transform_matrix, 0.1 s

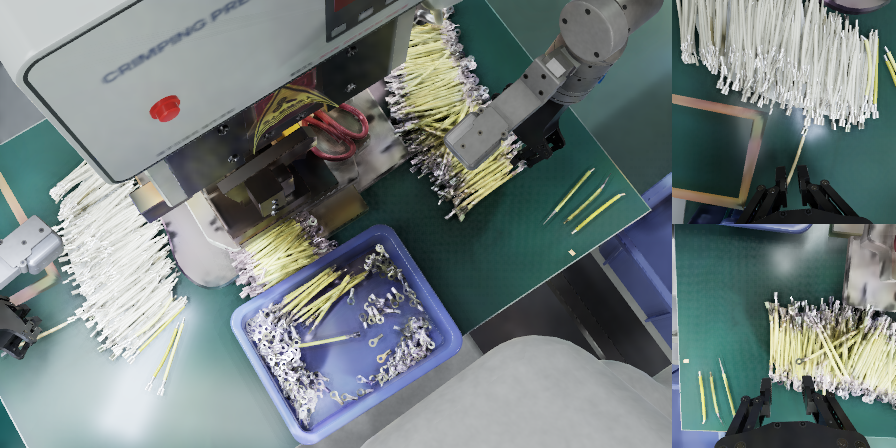R 290 -277 98, -3 25 -97, 99 10 0, 29. L 438 272 62, 6 -25 -97, -97 -23 0, 12. Camera 138 61 1070, 19 -13 -97, -57 -82 0
right matrix: -0.099 0.995 -0.025 0.290 0.964 0.102 0.245 -0.277 0.247 0.000 -0.969 0.098; gripper: 0.029
left matrix: 0.221 -0.974 0.058 0.438 -0.940 -0.228 -0.254 0.272 0.260 0.002 -0.966 0.062; gripper: 0.012

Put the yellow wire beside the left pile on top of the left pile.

right matrix: -0.098 0.995 -0.025 0.290 0.964 0.101 0.245 -0.277 0.246 0.000 -0.969 0.098; gripper: 0.030
left matrix: 0.100 -0.995 0.021 0.434 -0.978 -0.102 -0.183 0.278 0.184 -0.002 -0.983 0.052; gripper: 0.011
